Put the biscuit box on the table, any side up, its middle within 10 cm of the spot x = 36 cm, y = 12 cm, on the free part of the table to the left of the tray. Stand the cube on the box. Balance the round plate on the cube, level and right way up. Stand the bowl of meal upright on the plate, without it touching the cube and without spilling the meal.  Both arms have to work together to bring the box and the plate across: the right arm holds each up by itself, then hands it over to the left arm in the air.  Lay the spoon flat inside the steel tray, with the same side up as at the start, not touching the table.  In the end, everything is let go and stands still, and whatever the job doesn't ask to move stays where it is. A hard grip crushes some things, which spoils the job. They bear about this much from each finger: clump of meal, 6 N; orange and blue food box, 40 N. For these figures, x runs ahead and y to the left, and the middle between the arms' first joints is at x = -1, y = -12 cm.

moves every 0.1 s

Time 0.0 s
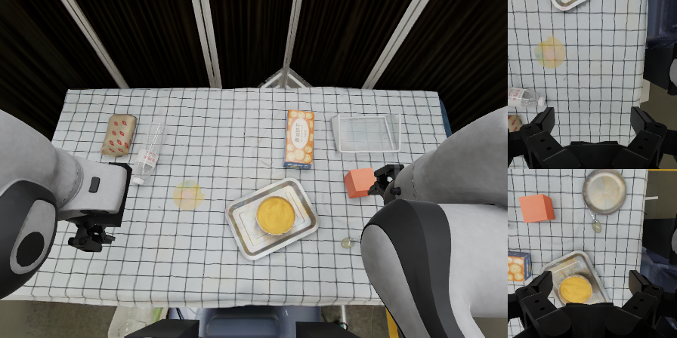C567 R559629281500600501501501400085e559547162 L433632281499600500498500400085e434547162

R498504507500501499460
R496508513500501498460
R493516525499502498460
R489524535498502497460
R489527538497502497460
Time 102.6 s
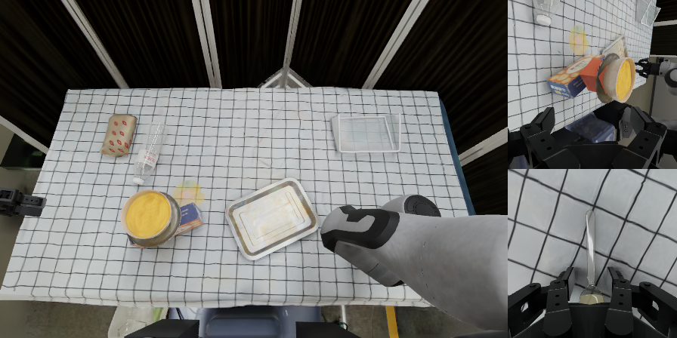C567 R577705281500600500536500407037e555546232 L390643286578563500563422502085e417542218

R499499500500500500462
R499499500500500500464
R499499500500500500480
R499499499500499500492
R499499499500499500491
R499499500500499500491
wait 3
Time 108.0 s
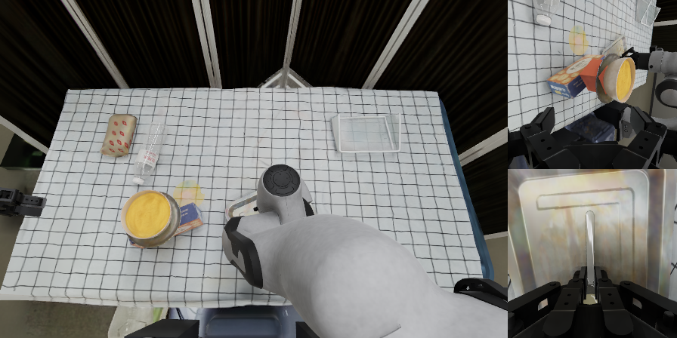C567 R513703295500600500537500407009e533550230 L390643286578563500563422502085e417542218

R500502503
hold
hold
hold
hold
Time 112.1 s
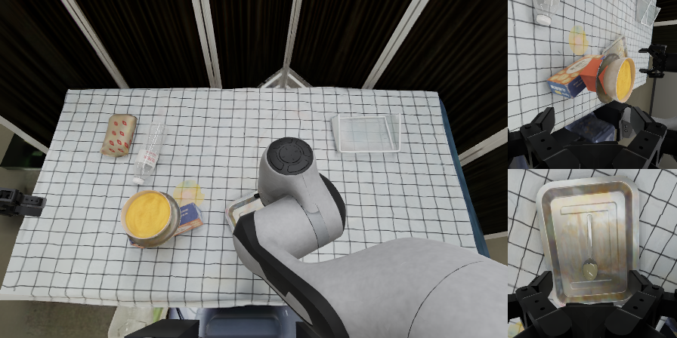C567 R513675295500600500536500407085e554540213 L390643286578563500563422502085e417542218

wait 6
R499500502
R499499502
R499499502
R499499502
hold
hold
hold
hold
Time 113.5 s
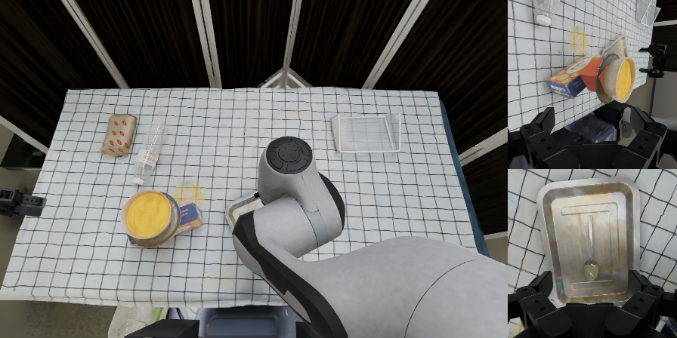C567 R513675296500600500536500407085e554540214 L390643286578563500563422502085e417542218

hold
hold
hold
hold
hold
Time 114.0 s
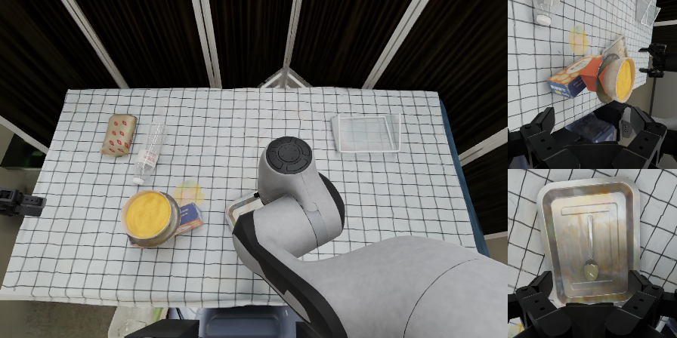C567 R513675296500600500536500407085e554540214 L390643286578563500563422502085e417542218

done
